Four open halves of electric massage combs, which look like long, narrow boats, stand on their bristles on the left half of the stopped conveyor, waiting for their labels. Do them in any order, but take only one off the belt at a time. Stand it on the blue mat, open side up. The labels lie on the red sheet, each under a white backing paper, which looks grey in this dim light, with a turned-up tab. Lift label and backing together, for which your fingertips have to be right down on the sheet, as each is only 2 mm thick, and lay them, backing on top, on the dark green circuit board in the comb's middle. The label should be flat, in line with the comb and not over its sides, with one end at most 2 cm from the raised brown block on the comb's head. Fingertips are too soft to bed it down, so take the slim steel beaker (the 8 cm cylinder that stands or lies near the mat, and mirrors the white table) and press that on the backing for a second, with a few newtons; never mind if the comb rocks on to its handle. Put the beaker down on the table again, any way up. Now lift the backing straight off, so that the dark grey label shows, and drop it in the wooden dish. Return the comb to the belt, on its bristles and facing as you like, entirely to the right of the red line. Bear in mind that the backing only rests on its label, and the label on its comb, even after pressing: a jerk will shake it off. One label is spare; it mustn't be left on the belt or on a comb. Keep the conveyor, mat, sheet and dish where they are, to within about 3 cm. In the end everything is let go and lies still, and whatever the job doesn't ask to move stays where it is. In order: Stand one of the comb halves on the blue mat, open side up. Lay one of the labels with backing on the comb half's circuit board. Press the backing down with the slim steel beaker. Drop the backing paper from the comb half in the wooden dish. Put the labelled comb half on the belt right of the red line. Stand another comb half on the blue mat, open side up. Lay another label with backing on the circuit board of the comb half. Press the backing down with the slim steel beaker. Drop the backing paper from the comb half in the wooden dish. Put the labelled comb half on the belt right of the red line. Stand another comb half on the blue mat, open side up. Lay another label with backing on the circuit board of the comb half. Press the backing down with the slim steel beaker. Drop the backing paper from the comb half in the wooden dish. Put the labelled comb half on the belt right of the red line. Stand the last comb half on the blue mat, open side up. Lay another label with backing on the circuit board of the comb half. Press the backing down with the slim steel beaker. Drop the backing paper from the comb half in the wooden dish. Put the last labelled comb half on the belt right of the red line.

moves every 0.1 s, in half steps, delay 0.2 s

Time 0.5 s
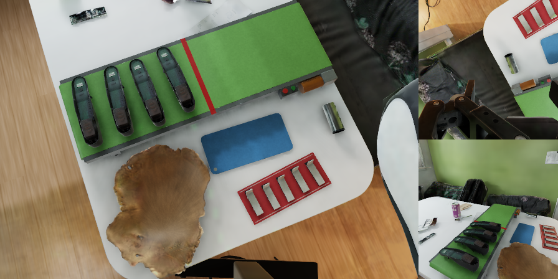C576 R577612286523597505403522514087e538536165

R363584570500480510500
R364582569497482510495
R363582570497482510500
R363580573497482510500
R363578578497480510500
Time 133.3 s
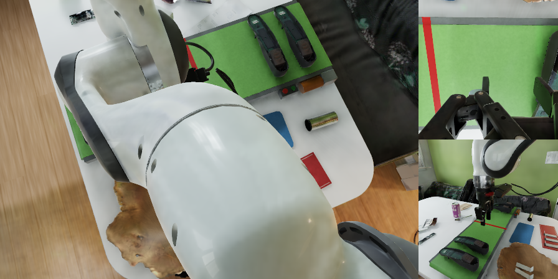C576 R465675322498600498407497463059e517559227

R429534457504506495500
R465552477504504495500
R491546495504504495500
R505534504504504495500
R505516504504504495500
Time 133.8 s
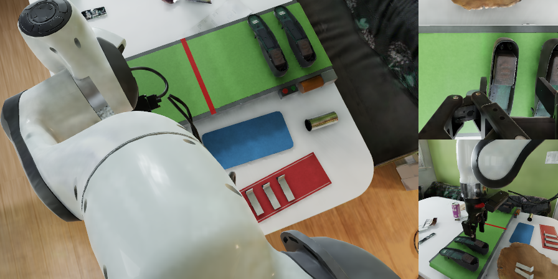C576 R447679311498600498407498464062e511560225

R505504504502504497500
R505500504502504497500
R505500504502504497500
R504502501
hold
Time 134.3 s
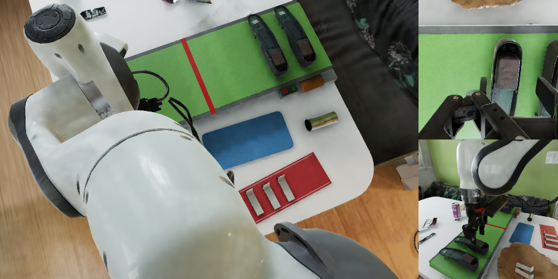C576 R447682312499600498406499465062e510562226

hold
R498502496
R498502496
R498502496
hold
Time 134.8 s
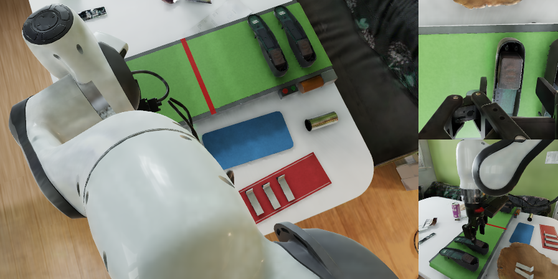C576 R448682312500600499406500466062e510562227

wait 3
R503514500
R501528498
R501546498500502500500
R501560498
R501560498502504501500
R502556501
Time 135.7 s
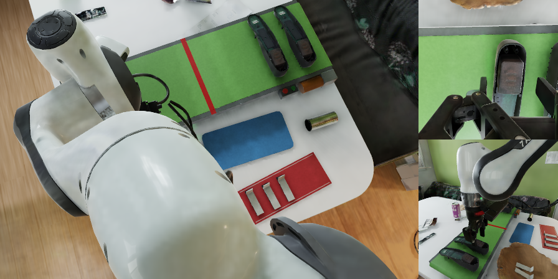C576 R448686312500600499406500466062e509563228

R502536501
R502518501
R502504501
R503496502
R503494502501500498460
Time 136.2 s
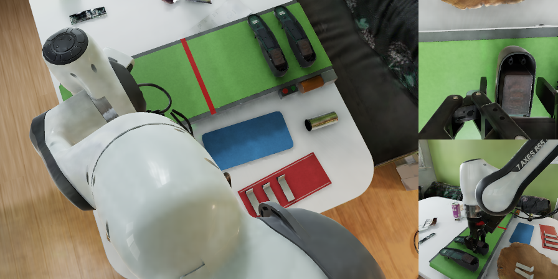C576 R447695312500600499405499467062e508567230

R504494501501500498460
R503494500501500498460
R503494500501500498460
R503494500501500498460
R503494500501500498460
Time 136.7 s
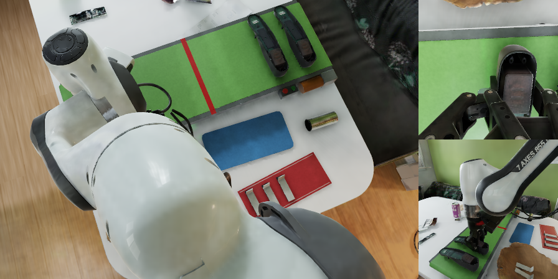C576 R448695312500600500405500468040e508567230

R501472498500500500460
R500452497
R501412496
R503380490
R531378486497486498490
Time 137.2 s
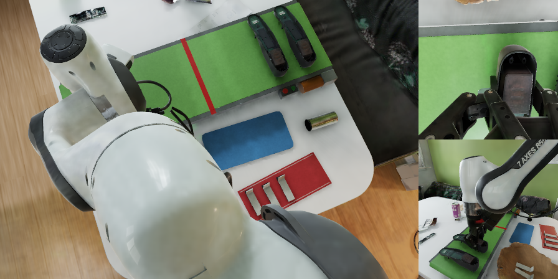C576 R448691313499600501405500468040e509565229

R559390483496472499490
R603434479494452498490
R638474476493436499490
R656500473493426499490
R659508473493422502490
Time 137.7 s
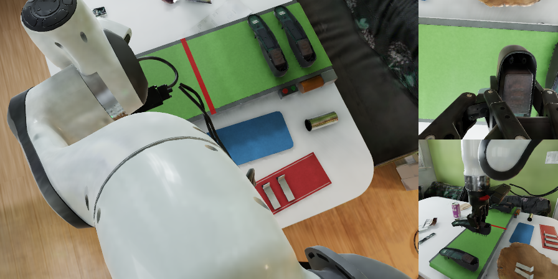C576 R456672314501600502411502455040e515556222

R652506472496420505490
R645502471498420506490
R640500471498420506490
R639498472498420506490
R638498474498420506490
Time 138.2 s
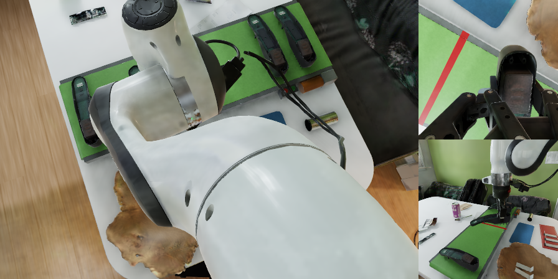C576 R488674313503600500441502419040e527549218

R637498478499420507490
R636500480499420507490
R636500482499420507490
R634504486499420507490
R632508487499420507490
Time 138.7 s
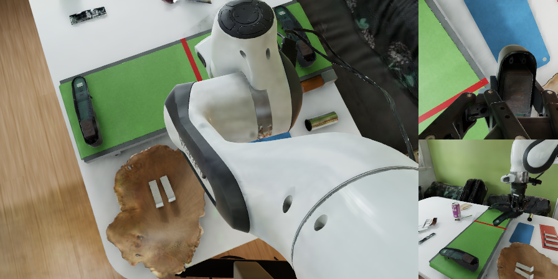C576 R517674310503600499486499401040e535545213

R604536490501434508490
R579560493502450507490
R538590497502468507490
R509612502501482506490
R495612506501490506490
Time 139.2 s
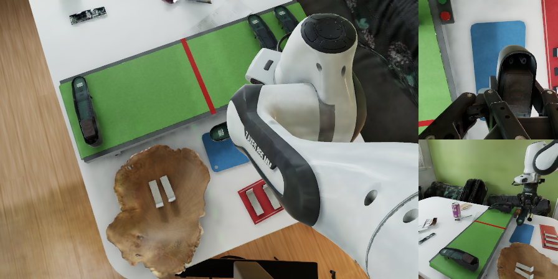C576 R541679307503600499526498403040e541545212

R494602511501492506490
R496584515500492503490
R498568516500494503490
R501550518
R501540521
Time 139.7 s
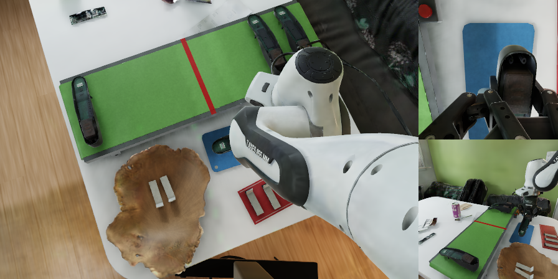C576 R541697306501600499530498405040e543550222

R501532521
R501530521
R500524520
R500518520
R500514520
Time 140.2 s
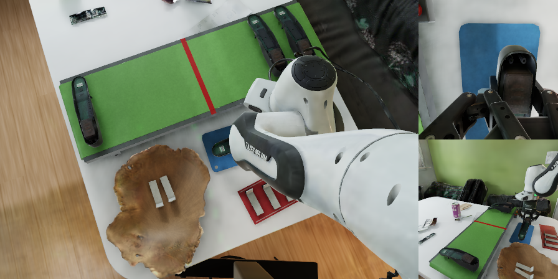C576 R541703305501600498531498405040e543553226

R500510520
R499508517
R500508513
R501504506
hold
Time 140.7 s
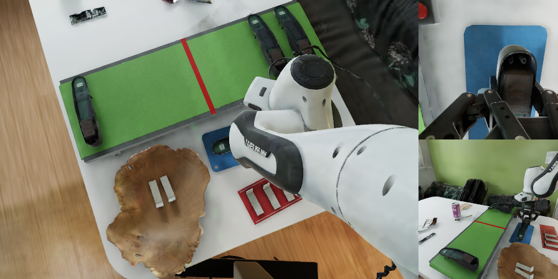C576 R541704307501600499531499405040e544554227

hold
hold
hold
hold
R497498498
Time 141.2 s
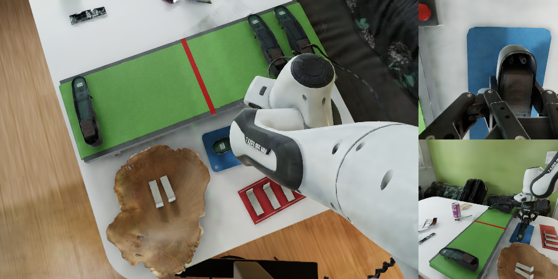C576 R541705308500600499532499405040e544555228

R497498498
R497498498
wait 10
R500498497500500500518
R500498497500500500518
R500496497500500500518
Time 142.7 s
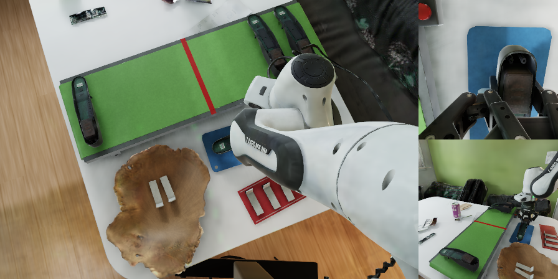C576 R541705308500600499532499405040e544555228

R500496497500500500512
R500480497
R500462497
R502438491
R504420482
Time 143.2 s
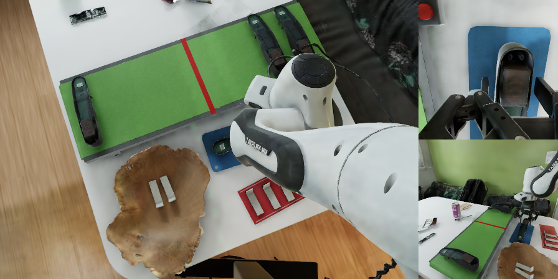C576 R541703308500600500532500405058e544554227

R506428469498522496500
R508446461499542494500
R511470447499564492494
R513486441496574489494
R515496438496580486492
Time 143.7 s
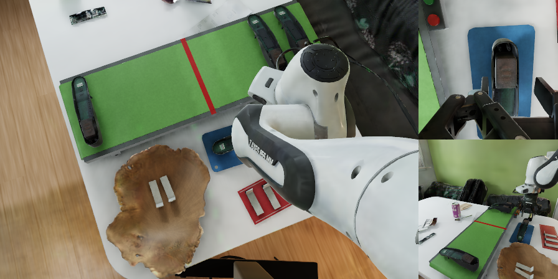C576 R542692307501600502521501402058e543548219

R518500438496582486500
R520500439494584485495
R521500438494584485500
R523498439492584484495
R521496440491584485500
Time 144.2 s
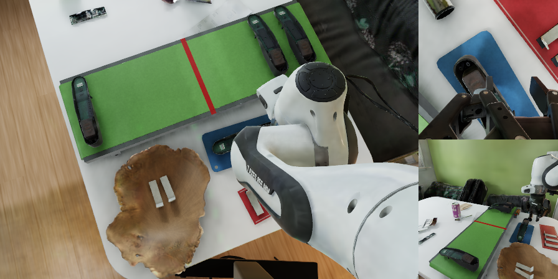C576 R544691296506600498470499404048e541545213

R520500442491584485494
R521502445490584487500
R520508449490580487494
R519514454489578489500
R517530452491556493500
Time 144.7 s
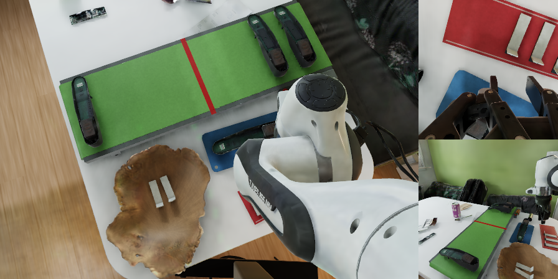C576 R547692285509599489426499433040e540543210

R517548452494534495500
R517568455495518496500
R516586464498510496500
R517590472498506496500
R518588481
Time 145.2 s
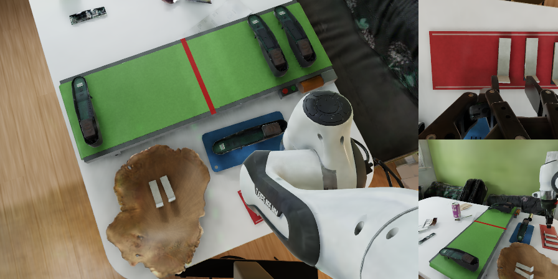C576 R550698275508598483411499455038e541544211

R516564492
R513542503
R511522509
R510512513
R510510513
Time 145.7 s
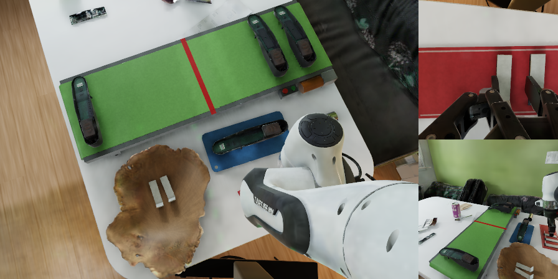C576 R551709270507598482410498456038e541548219

R510510513
R510510513
R507510511
R502508507
R499506504
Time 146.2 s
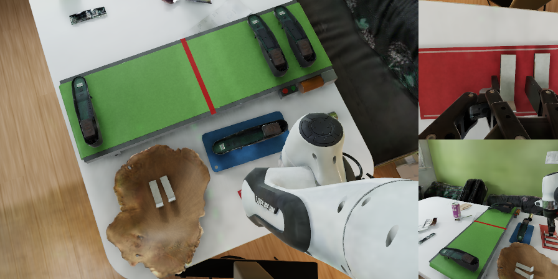C576 R553710271508598482410500457038e541549220

hold
hold
hold
R501496498
R500496497
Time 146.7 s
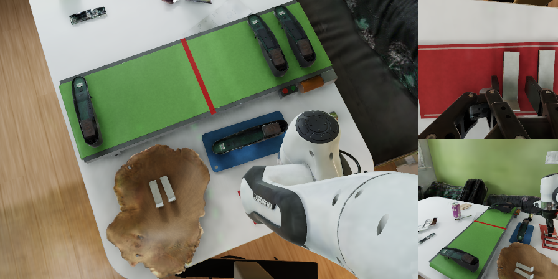C576 R553711272509598482410500457038e541550221

R500496497
R500496497
R500496497
R500496497
R500496497
R500496497
R500496497
R500496497
R500496497
R500496497
R500498497
R499498494
R499498494
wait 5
R501504496
R502508494
R502512491500500500495
R502514494500500500495
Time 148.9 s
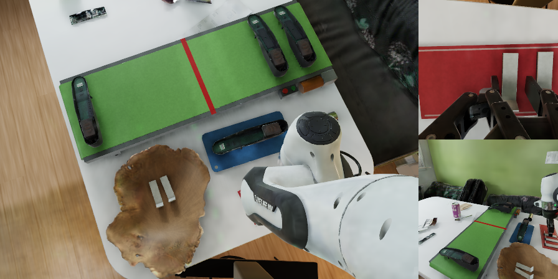C576 R553710271509598482410500457038e541549220

R501516498
R503518502
R503522505
R502524507
R502528507
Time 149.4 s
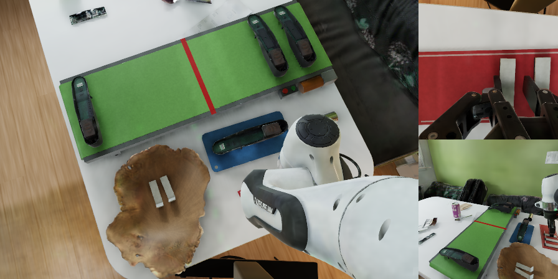C576 R553711270509598481410500457033e541549220

R502530507
R504528508
R504524508
R503520510
R503518510
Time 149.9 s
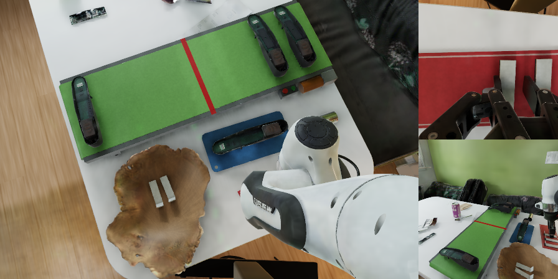C576 R553712269509598481410500457033e541550222

R504518511
R504518511
R504516508
R500500500
hold
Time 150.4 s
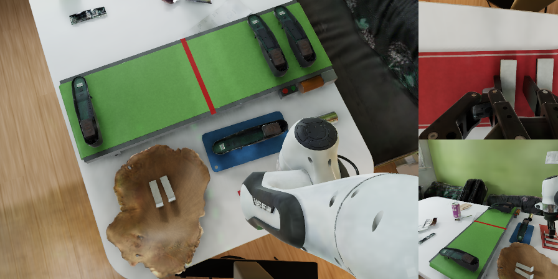C576 R553713269509598481410500457033e541550222

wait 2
R500500500500500500467
R500500500500500500467
R500502500500500500470
R501502498500500500479
R500502497500500500481
